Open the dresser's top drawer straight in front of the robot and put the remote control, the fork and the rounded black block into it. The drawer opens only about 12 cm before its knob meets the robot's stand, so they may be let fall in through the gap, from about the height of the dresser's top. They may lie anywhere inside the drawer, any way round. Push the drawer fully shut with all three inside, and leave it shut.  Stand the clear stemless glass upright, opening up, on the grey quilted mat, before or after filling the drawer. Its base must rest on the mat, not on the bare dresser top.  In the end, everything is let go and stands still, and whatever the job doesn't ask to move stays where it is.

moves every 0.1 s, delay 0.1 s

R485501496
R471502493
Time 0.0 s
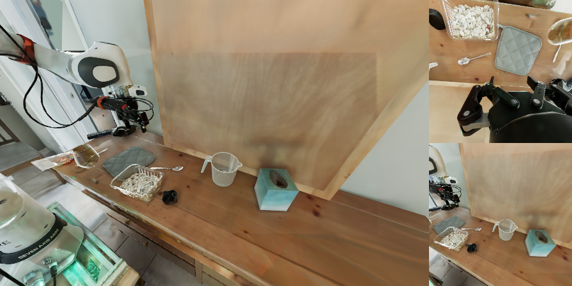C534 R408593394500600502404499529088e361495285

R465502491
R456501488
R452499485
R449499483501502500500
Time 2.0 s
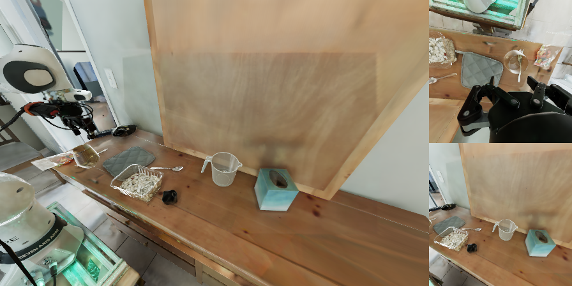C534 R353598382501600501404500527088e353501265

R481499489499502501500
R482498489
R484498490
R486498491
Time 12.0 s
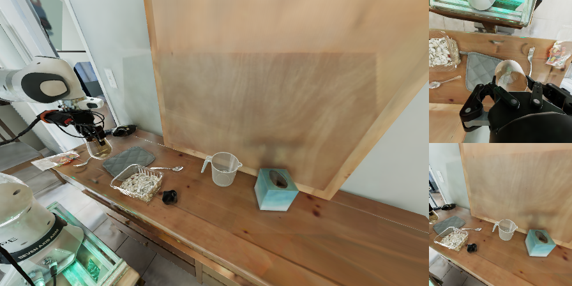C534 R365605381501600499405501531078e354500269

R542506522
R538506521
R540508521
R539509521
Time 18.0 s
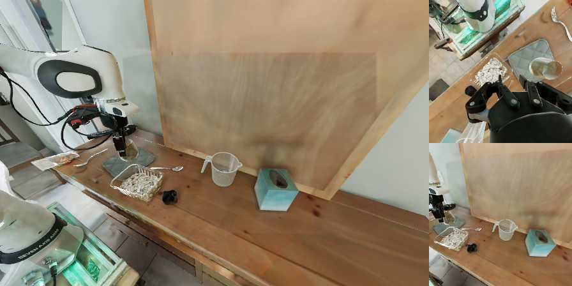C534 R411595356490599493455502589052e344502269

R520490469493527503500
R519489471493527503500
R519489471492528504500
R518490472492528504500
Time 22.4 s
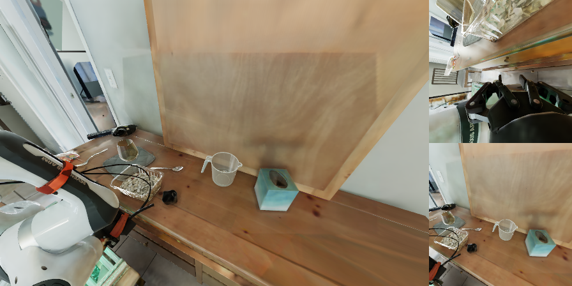C534 R402649315463565567570567474052e379496286

R489514498500501503500
R489514498500501503500
R490513498
R492511497
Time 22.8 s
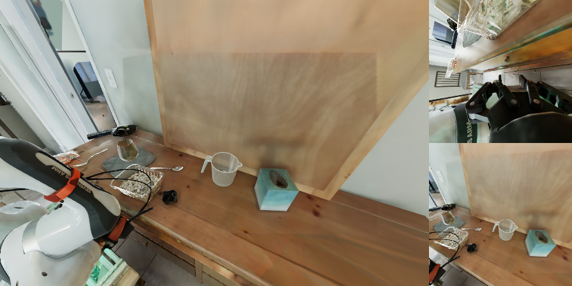C534 R401651315464563569567569473052e383497287

R493509497
R495508496
R496507496
R496506496
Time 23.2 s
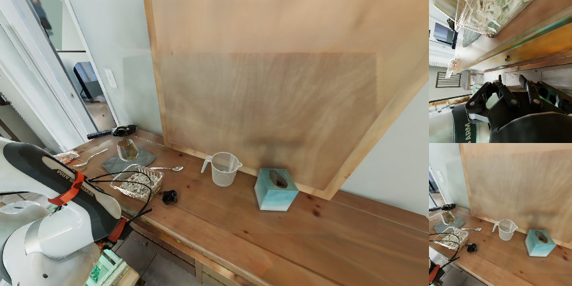C534 R400652316463562569567569473052e385498287

R497506496
R497505497
R498504498
R499502499
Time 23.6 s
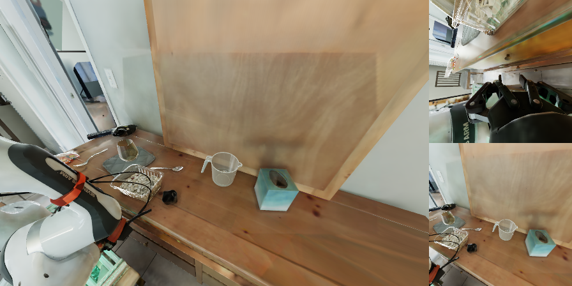C534 R399653315463563568567569473052e386498287

hold
hold
hold
hold
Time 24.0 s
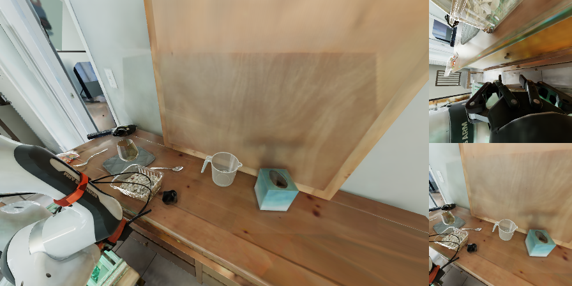C534 R398653315462563568567569473052e388498288

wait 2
R495510510
R489520519501501500500
R486522518
R478529519500499503500
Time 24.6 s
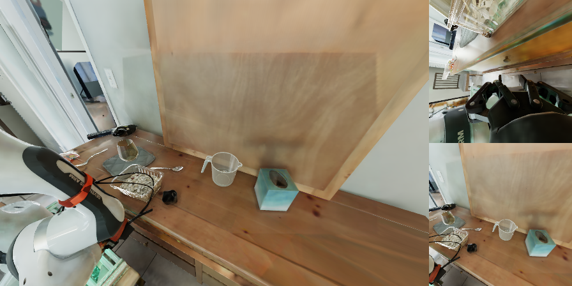C534 R399656319465562570567569472052e393500290

R476533521500499503500
R479530518
R480532521499498502500
R483533523499498502500
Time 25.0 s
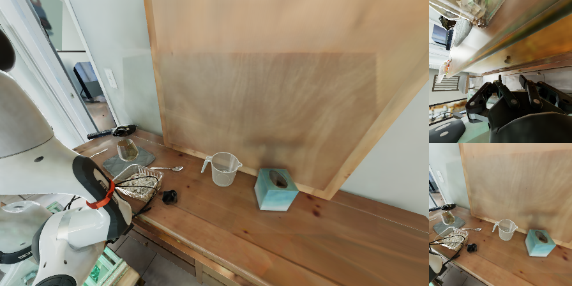C534 R394663325466562571566569472052e403505296

R486527520
R492521522504503505500
R498514522507508507500
R502508520508509506500
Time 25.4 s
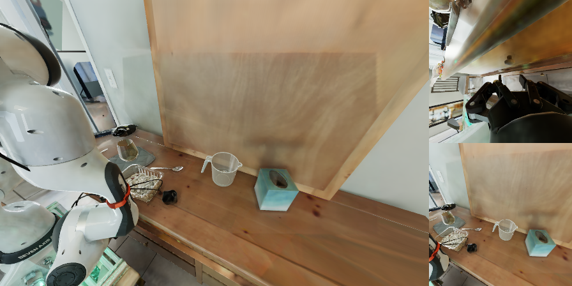C534 R391669331465561571565571471052e414512303

R504504519509510506500
R506501519510510505500
R506499519510510505500
R506498517509509504500
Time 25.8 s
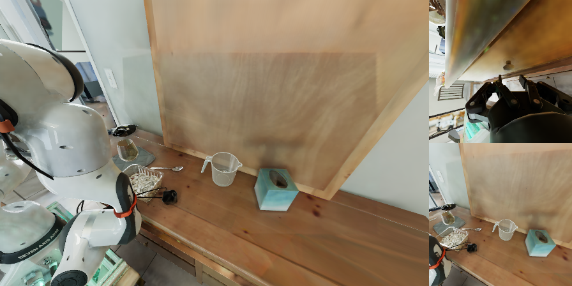C534 R392671336469554578558576470052e421517304

R503498513507506503500
R503498513506505502500
R503497514506505502500
R504496515506506502500
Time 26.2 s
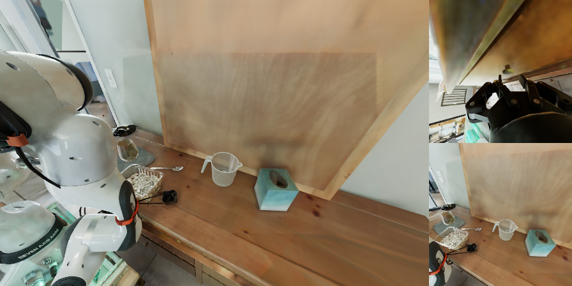C534 R393672338472550582555578470052e424521303

R504496515506506502500
R502496512505505502500
R501496509505504501500
R500495507504503501500
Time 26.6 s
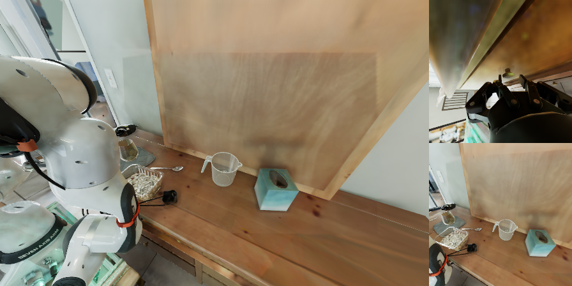C534 R394672340475548584553579470052e426522303

R500495506504502501500
R501495506504502501500
R501495507504502501500
R500496505503501501500
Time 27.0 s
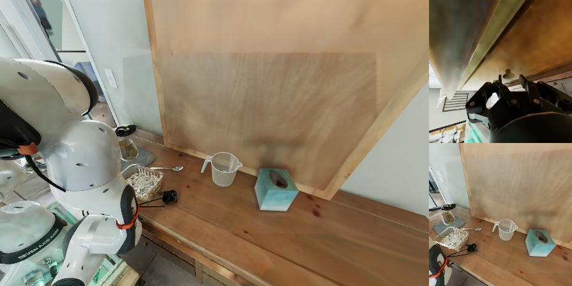C534 R394672341476547585552580471052e426523302

R499497503
R499498501
hold
hold
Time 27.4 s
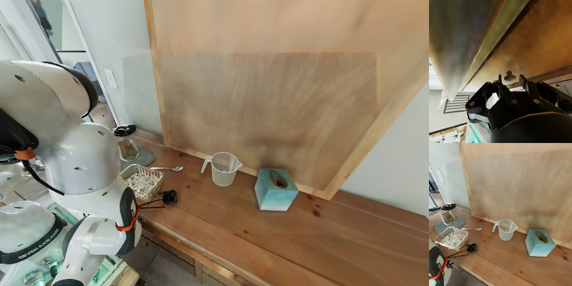C534 R395671342477545586551581471052e427523301

hold
hold
hold
hold
hold
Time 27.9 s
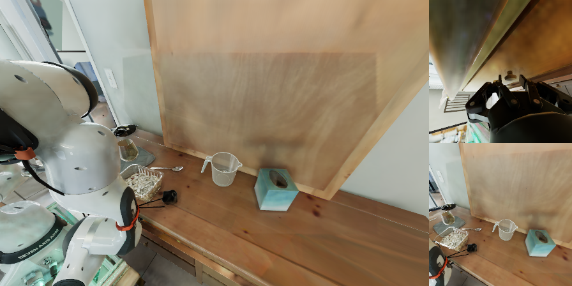C534 R394671342476545586552581472052e427523301

R500500499500500500460
R500500499499500500460
R500500500499501500460
R500500500499501500462
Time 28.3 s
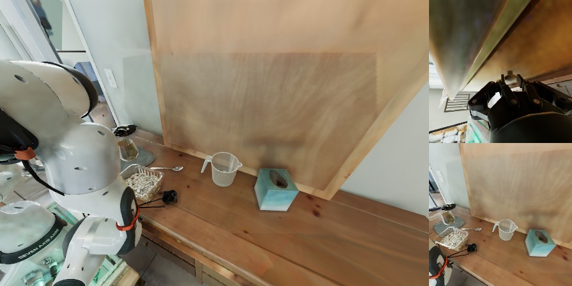C534 R394671342476545586552581472036e427523301

R500499500500501500467
R500500500500501500467
R500500500500501500467
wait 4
R497500494498497500490
R495500489496494499490
R491500481492490497490
R488500473489485495490
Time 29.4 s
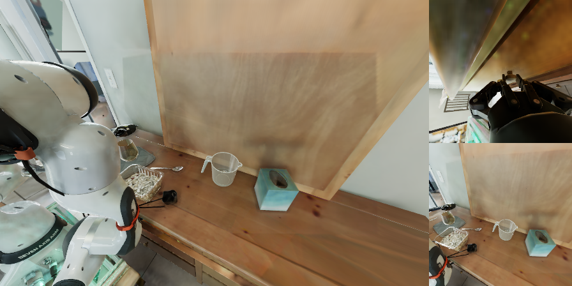C534 R394671341476545586552581473034e426522301

R486501468485482493490
R485501465483480491490
R484501464483480491490
R484501463484479491490
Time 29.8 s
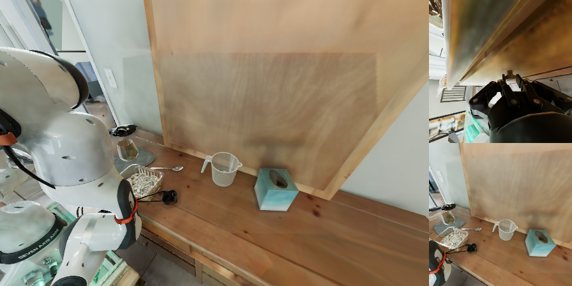C534 R392671336469552579559576473034e422519302

R487501470487484493490
R487501472488485494490
R488501473488486494490
R488501473488486495490
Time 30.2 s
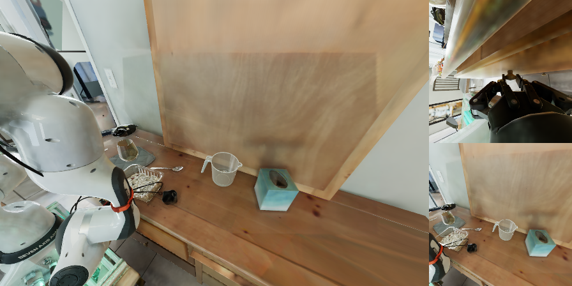C534 R389671330463561570566571474034e416514303

R490501477490488495490
R490501479490489496490
R491501480490489496490
R491501480490489496490
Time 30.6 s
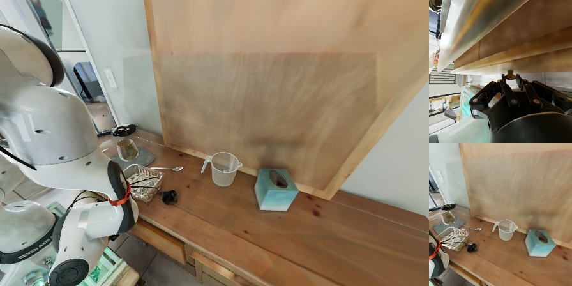C534 R387671326460566564570567475034e413511304

R490501479490489497490
R490501478490490497490
R491501480490491497490
R492501483491492497490
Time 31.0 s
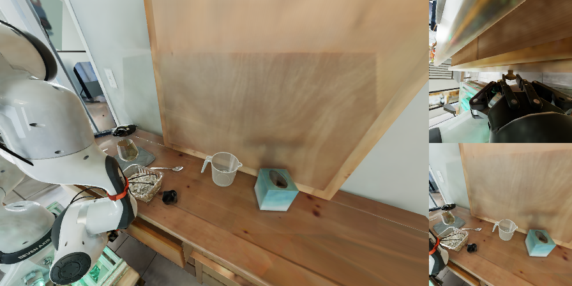C534 R386671323458569559572565476034e411509304

R493501485493493498490
R494501487493494498490
R494501488494495498490
R494501488494495499490
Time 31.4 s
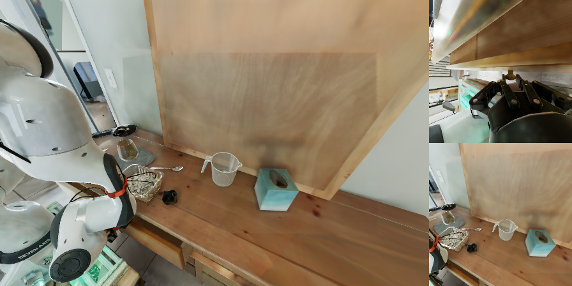C534 R386671322458570557573564476034e409509304

R494501488494495499490
R494501488494495499490
R494501488494495499490
R497500493494495499514
R499500498494495499500
R499500498494495499513
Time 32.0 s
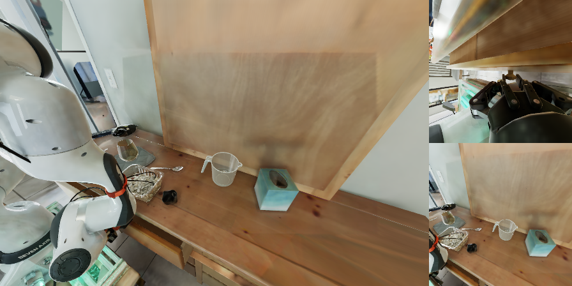C534 R386671322457571557573564476037e409509305

R499499499495496499506
R501499499496497499500
R502499498496498498500
R502499498496498498500
